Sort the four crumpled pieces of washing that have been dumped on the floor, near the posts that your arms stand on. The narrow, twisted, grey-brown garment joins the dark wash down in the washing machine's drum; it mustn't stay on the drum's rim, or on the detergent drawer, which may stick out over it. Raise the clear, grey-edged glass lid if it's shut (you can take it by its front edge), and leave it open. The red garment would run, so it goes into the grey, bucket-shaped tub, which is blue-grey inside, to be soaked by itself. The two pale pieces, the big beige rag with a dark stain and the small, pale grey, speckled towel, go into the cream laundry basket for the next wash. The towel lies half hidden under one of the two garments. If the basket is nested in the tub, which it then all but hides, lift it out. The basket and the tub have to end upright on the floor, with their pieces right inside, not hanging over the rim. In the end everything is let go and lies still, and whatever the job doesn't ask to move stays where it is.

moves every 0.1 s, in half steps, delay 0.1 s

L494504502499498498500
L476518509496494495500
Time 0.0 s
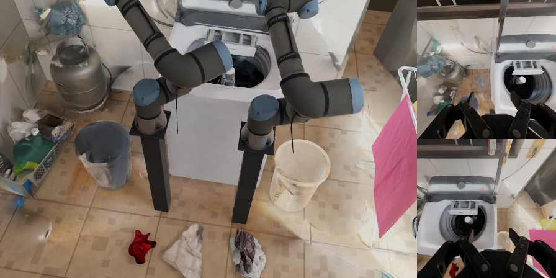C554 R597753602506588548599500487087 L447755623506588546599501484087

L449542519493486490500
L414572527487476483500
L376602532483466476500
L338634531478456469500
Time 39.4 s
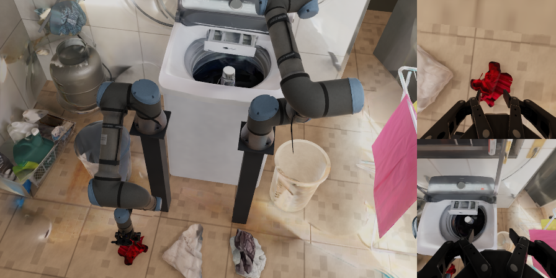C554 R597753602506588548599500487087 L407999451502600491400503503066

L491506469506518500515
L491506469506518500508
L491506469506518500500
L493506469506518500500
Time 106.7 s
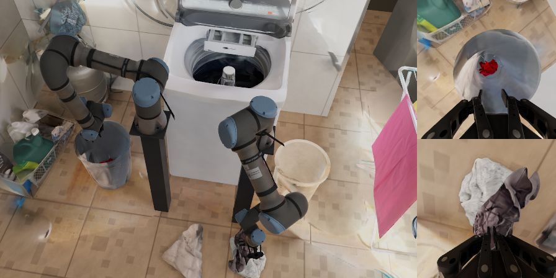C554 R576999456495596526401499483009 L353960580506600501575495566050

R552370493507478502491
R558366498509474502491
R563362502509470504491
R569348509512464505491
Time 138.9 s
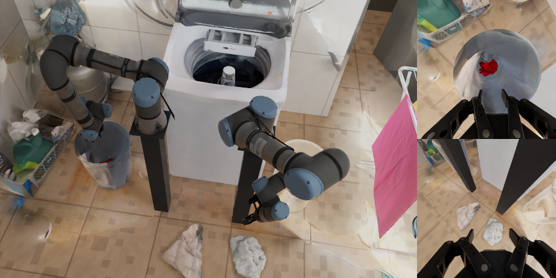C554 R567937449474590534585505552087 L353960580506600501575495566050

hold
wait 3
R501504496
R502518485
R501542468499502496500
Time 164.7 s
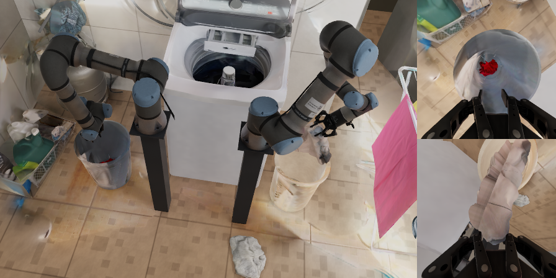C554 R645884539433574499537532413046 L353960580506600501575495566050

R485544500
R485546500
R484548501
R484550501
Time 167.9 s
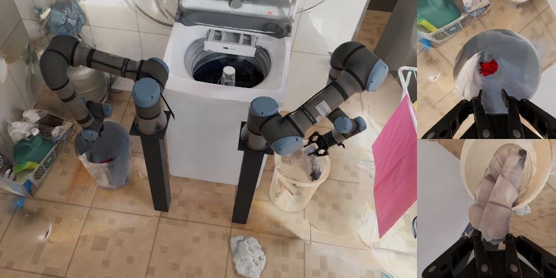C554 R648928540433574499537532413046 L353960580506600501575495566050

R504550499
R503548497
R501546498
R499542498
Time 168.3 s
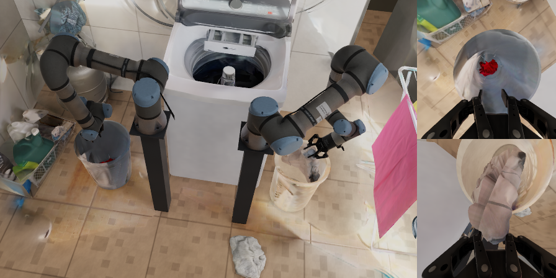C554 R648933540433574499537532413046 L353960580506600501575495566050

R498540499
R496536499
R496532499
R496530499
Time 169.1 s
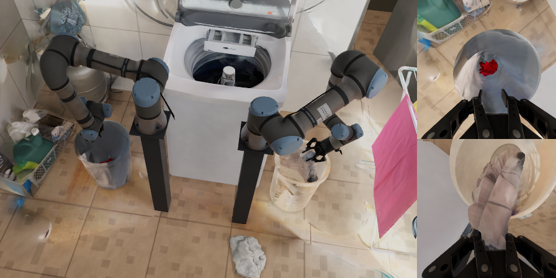C554 R648941539433574499537532413046 L353960580506600501575495566050

R496518499
R496516499
R496514501
R496514501
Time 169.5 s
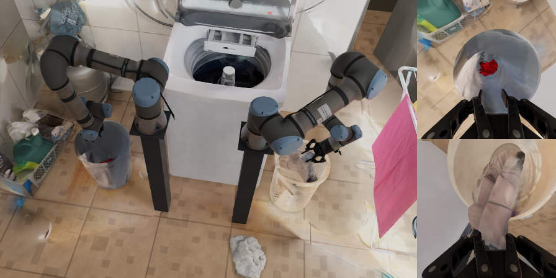C554 R648943539433574499537532413046 L353960580506600501575495566050

R496512501
R496512501
R496510499
R498510499
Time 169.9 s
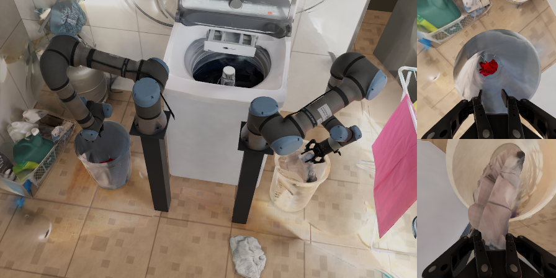C554 R647944540433574499537532413046 L353960580506600501575495566050

R498510499
R498510499
R498510499
R498510499
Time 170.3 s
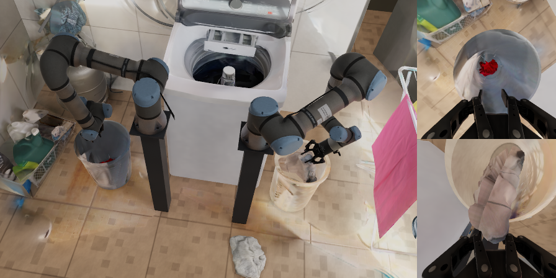C554 R647945539433574499537532413046 L353960580506600501575495566050

R496510499
R496510499
R496510501
R498508501
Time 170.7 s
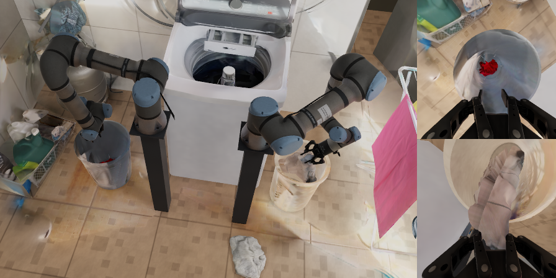C554 R647946539433574499537532413046 L353960580506600501575495566050

R498506501
R498504501
hold
hold
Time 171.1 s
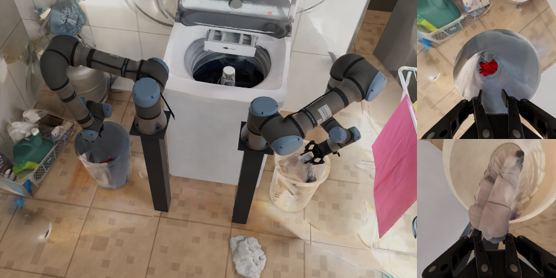C554 R647947539433574499537532413046 L353960580506600501575495566050

hold
hold
hold
hold
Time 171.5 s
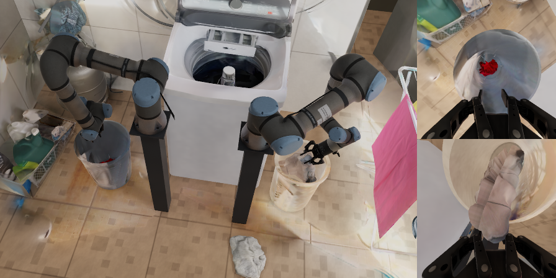C554 R647947540433574499537532413046 L353960580506600501575495566050

hold
hold
hold
hold
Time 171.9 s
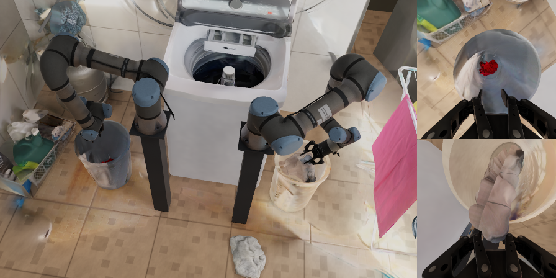C554 R647947540433574499537532413046 L353960580506600501575495566050

hold
hold
hold
hold
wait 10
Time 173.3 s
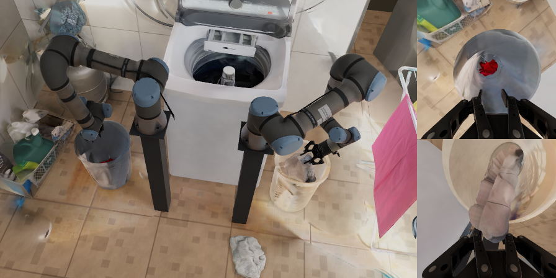C554 R647947540433574499537532413046 L353960580506600501575495566050

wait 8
R499522502
R496578507500498492490
R484654511499494484490
R470724511500492477490
R452766506500490471490
R454716501500492477490
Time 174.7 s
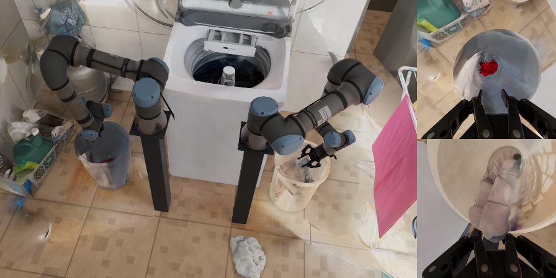C554 R646962541437578498540530413046 L353960580506600501575495566050

R448704492502492477490
R453658489501494483490
R464612490500496487490
R475570493500498492490
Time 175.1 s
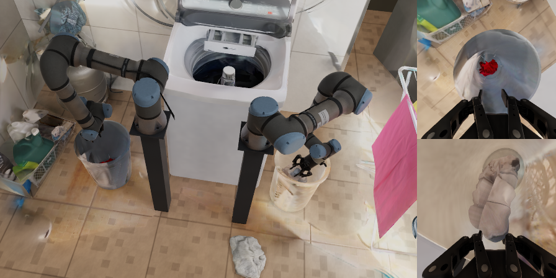C554 R640987541445583496545526415045 L353960580506600501575495566050

R484538496
R491520496
R495510497
R498506499
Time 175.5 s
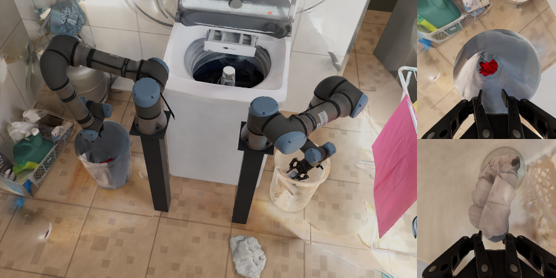C554 R638993540447585496547525415045 L353960580506600501575495566050

R498504499
hold
hold
hold
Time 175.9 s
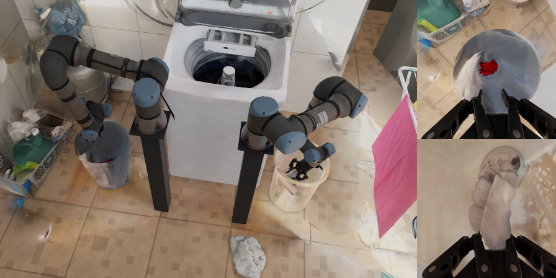C554 R638994540447585496547525415045 L353960580506600501575495566050

hold
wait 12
R500500500500500500530
R500500500500500500530
R500500500500500500530
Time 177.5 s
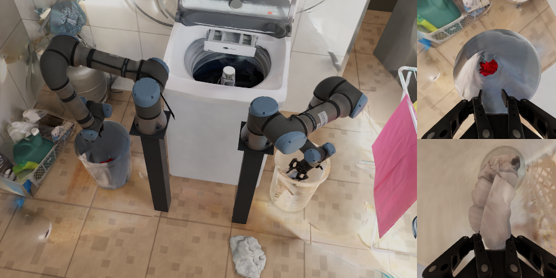C554 R638994540447585496547525415045 L353960580506600501575495566050

R500500500500500500530
R500500500500500500522
R500500500500500500506
hold
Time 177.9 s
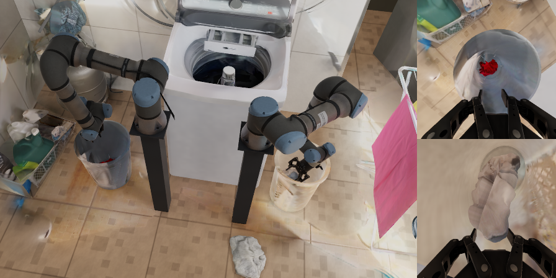C554 R638994540447585496547525415075 L353960580506600501575495566050

hold
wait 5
R509476502501500504500
R516452506500502506500
R527412507499504511500
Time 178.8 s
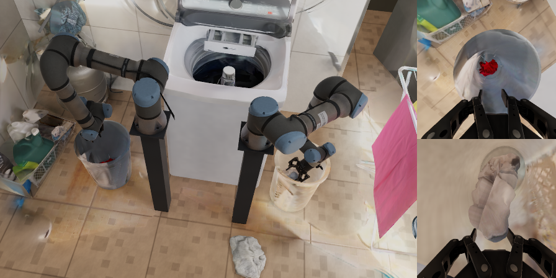C554 R638993540447585496547525415075 L353960580506600501575495566050

R536380508500504515500
R537354506499506517500
R538338503499506519500
R532334487508508519500
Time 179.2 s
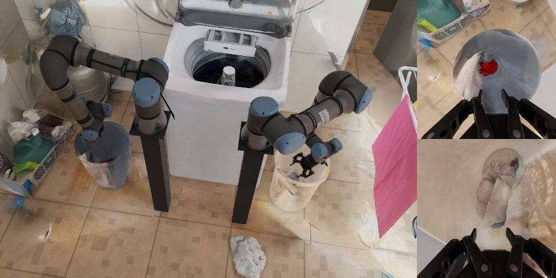C554 R642980541443582497544527414075 L353960580506600501575495566050

R528334473518510518500
R518356455531514514500
R512378442543516510500
R506400434549518504500
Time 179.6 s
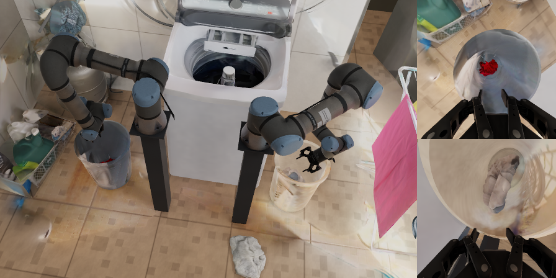C554 R646961538437577504538536415075 L353960580506600501575495566050

R503414430554518499500
R500422429556518492500
R500426429557520488500
R498426430556520484460
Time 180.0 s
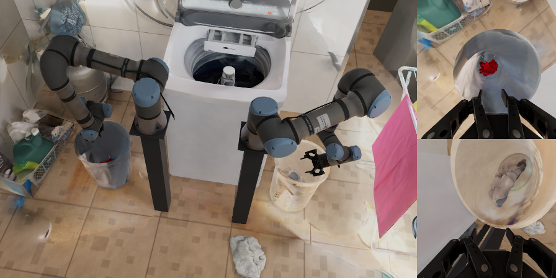C554 R646950530437574525532554422075 L353960580506600501575495566050

R499426432555520480460
R497426432553520476460
R497426434550522473490
R498444451538516479476
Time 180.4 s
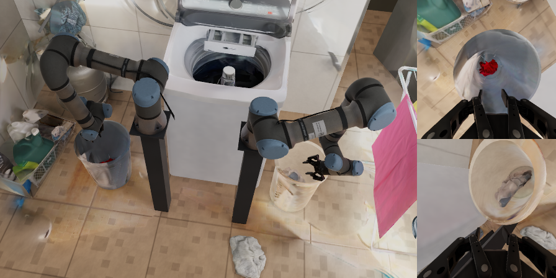C554 R646941522446570547530568433051 L353960580506600501575495566050

R498462465525512484492
R501478481514506490500
R501488489507504494500
R501494496
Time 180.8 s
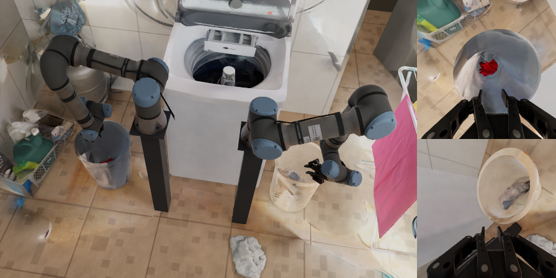C554 R646936517454567558532574441035 L353960580506600501575495566050

hold
hold
hold
hold
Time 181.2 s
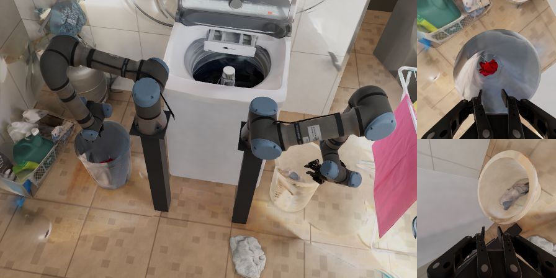C554 R646935517455567559532574441035 L353960580506600501575495566050

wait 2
R503510495
R513536473500500494500
R526578440499500484500
R537630398498502473500
R542682352495502460500
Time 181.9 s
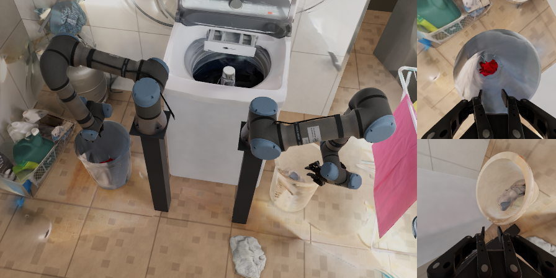C554 R647939514457568559534573441035 L353960580506600501575495566050

R531656372494502466500
R522692339491502461500
R500728308485502456500
R493690342487500464500
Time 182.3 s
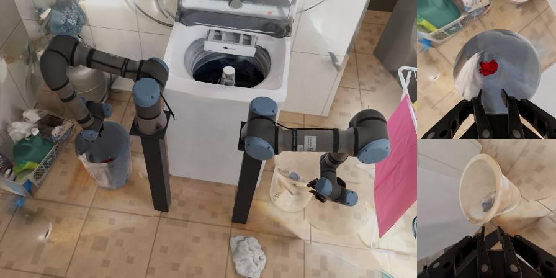C554 R652959497469575558544566439035 L353960580506600501575495566050

R465728310479500458500
R465670358485500469500
R433708328477500465500
R442660371482500474500
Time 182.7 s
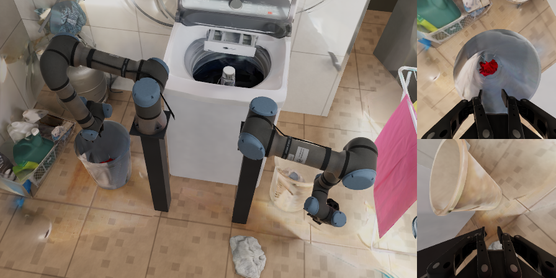C554 R650984477482583553554553435035 L353960580506600501575495566050

R402702343474500468500
R418654382479500477500
R374692362471500473500
R395648397477500480500
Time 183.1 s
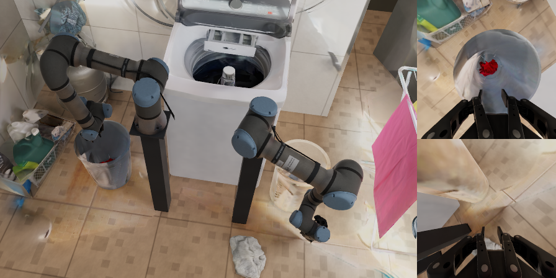C554 R642999459492589545560540431035 L353960580506600501575495566050

R350680385469500478500
R307698389463500480500
R336662415468500484500
R306668427463502486500
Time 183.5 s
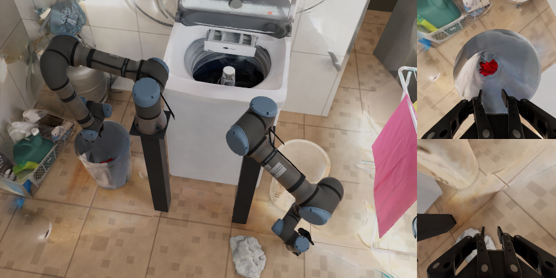C554 R625999445501594534563526427035 L353960580506600501575495566050

R291662448462502490500
R332624468469502492500
R322618483469502494500
R331604499470500498500
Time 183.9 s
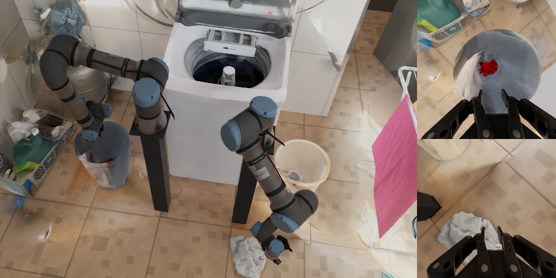C554 R603999437506598519563511423035 L353960580506600501575495566050

R343590510473500500500
R373570514480500502500
R412546513486500502500
R447526511492500500500
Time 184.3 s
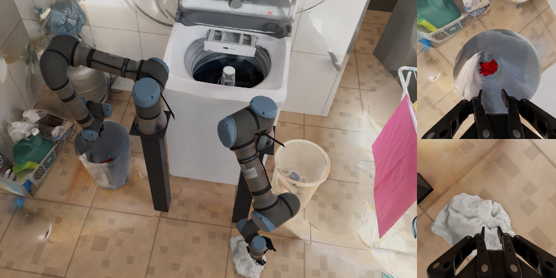C554 R585999437507599509563502422035 L353960580506600501575495566050

R471514508
R485508504
R493504504
R495504504
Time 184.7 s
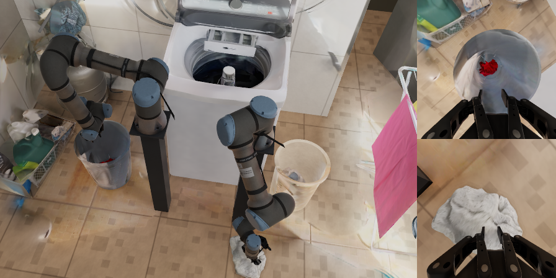C554 R581999438507600506563500422035 L353960580506600501575495566050

R497502503
hold
hold
hold
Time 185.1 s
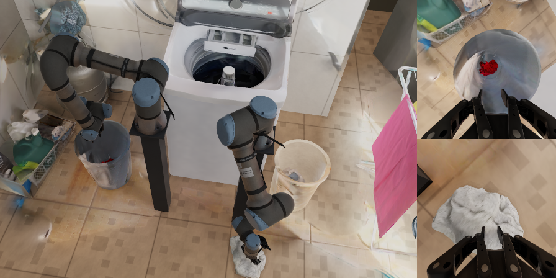C554 R580999438507600506563500422035 L353960580506600501575495566050

hold
R502502499
R504504499
R504504499
R504506501
R502506501
R502508501
R502508501
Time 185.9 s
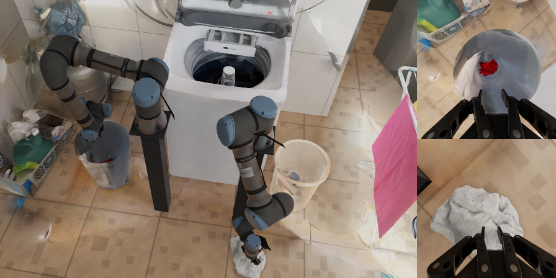C554 R580999438507600506563500423035 L353960580506600501575495566050

R502508501
R502508501
R503508503
R505508503
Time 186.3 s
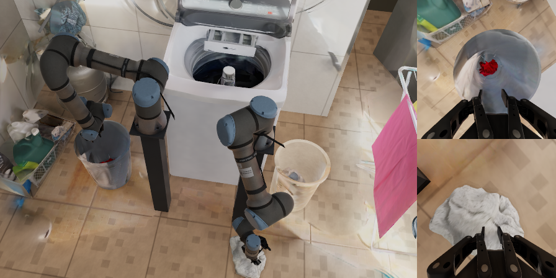C554 R581999438507600506563500423035 L353960580506600501575495566050

R502508501
R502508501
R501508502
R501508502
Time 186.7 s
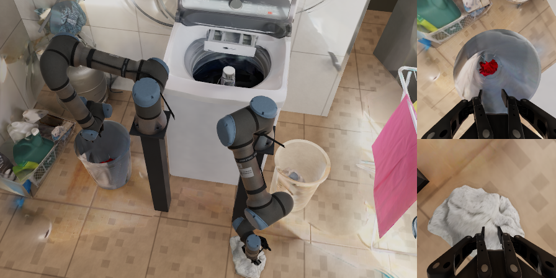C554 R581999438507600506563500423035 L353960580506600501575495566050

R501510502
R500510500
R500510500
R500508500
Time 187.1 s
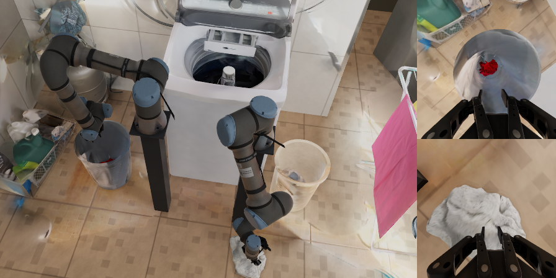C554 R581999438507600506563500423035 L353960580506600501575495566050

R500508500
R500500500
R500500500
hold
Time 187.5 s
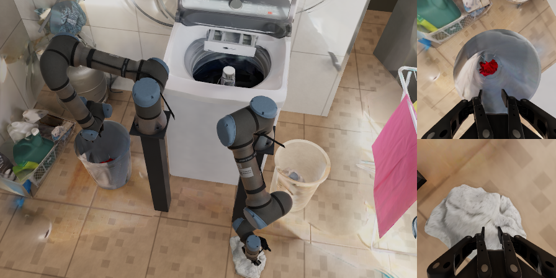C554 R581999438507600506563500423035 L353960580506600501575495566050

hold
R500500500500500500490
R500500500500500500490
R500502500500500500481
R500504500500500500481
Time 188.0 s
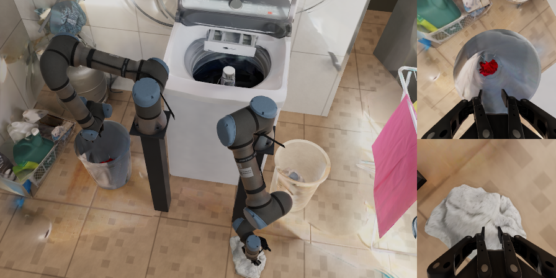C554 R581999438507600506563500423030 L353960580506600501575495566050

R500504500500500500482
R500506500500500500483
R499506502500500500483
R499504502500500500484
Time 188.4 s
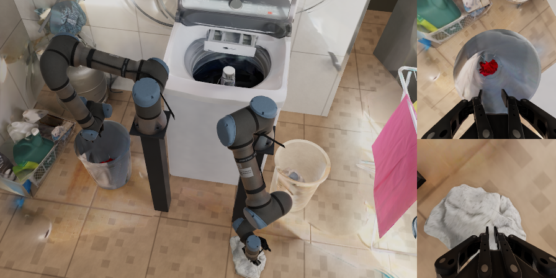C554 R581999438507600505563500423012 L353960580506600501575495566050

R499504502500500500491
R499502502500500500492
hold
hold
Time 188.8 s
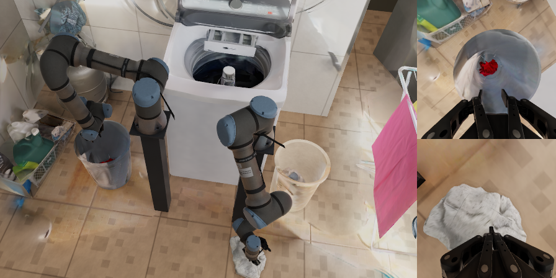C554 R581999438507600505563499423000 L353960580506600501575495566050

hold
hold
hold
hold
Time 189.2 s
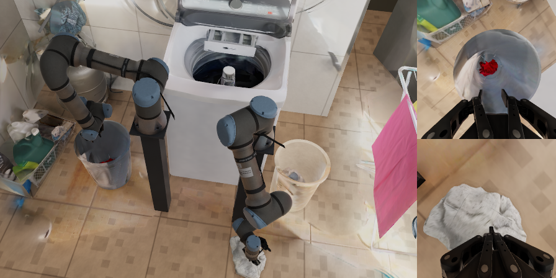C554 R581999438507600505563499423000 L353960580506600501575495566050

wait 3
R501494502500500500535
R502486501500500500535
R507486502501512502535
R513488502499522504535
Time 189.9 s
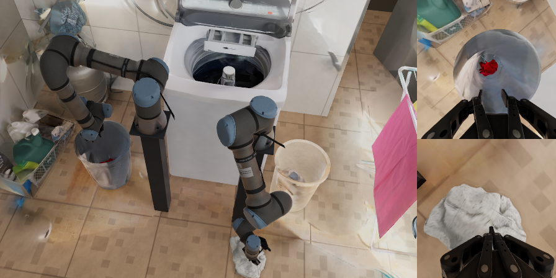C554 R581999438507600505563500422005 L353960580506600501575495566050

R515492502499528504526
R515494502498532507522
R515496502498534507520
R515498502497534505519
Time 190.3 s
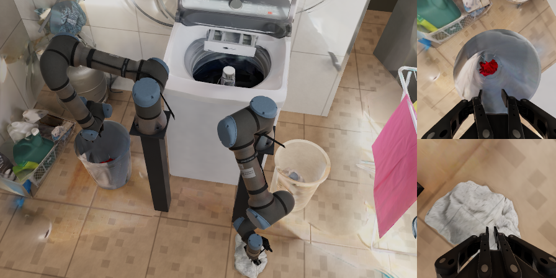C554 R583999439506600504555500416016 L353960580506600501575495566050

R513498502497530505518
R513498502499528504518
R511500503499526504518
R509500504499524504517
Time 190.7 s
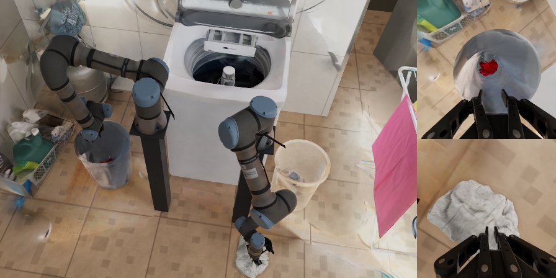C554 R585999439504600503543501410018 L353960580506600501575495566050

R509500502499522504517
R509500502499520504517
R509500502499520502517
R509498502499520502517
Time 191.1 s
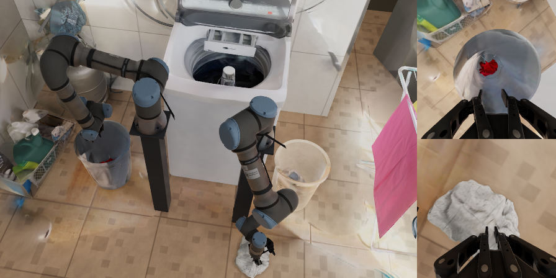C554 R586999439503600502535501406018 L353960580506600501575495566050

R509498502499520502517
R509498502499518502517
R509500502499518502517
R509500502499518504516
